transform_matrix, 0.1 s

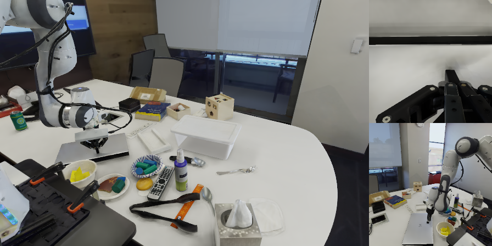R 451 227 49, 8 11 -99, -77 64 1, 1. Camera -55 -620 655, 75 47 -47, 52 -85 -3
matrix: -0.634 -0.769 0.077 0.451 -0.762 0.639 0.109 0.227 -0.132 0.011 -0.991 0.049; gripper: 0.001

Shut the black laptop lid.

matrix: -0.629 -0.772 0.093 0.453 -0.764 0.636 0.106 0.221 -0.141 -0.005 -0.990 0.040; gripper: 0.000
